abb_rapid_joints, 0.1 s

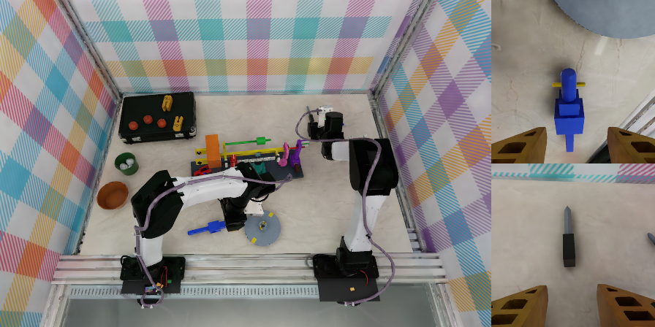R joints 2 118 61 25 -2 -1, 537 -280 52, 85 6 -52, 8 -100 1, 34. L joints -61 109 80 -77 -3 14, 141 65 69, -11 27 -96, -97 -25 4, 41. Camera -163 1 960, 50 1 -87, -1 -100 -1
T_ROB_R: MoveAbsJ [2.1,118.2,61.4,25.4,-2.2,-1.3], vmax, fine, tool0;
T_ROB_R: g_MoveTo 33.8;
T_ROB_L: MoveAbsJ [-61.3,108.8,79.5,-77.4,-2.5,13.9], vmax, fine, tool0;
T_ROB_L: g_MoveTo 41.3;

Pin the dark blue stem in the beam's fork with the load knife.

T_ROB_R: MoveAbsJ [1.4,122.3,63.0,29.3,-5.2,-2.6], vmax, fine, tool0;
T_ROB_R: g_MoveTo 34.8;
T_ROB_L: MoveAbsJ [-62.0,110.0,78.6,-77.4,-5.3,13.3], vmax, fine, tool0;
T_ROB_L: g_MoveTo 41.6;
